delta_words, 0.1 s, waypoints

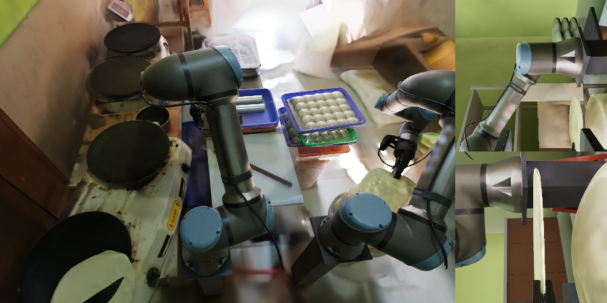R 679 884 546, -53 9 -84, 6 100 7, 3. L 35 725 694, 71 0 -70, 0 100 0, 60. Camera 1013, 0 80 61, 100 0 0

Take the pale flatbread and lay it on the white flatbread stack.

R down 14 tipaway 0 close 3 L right 0 tipaway 0 close 1
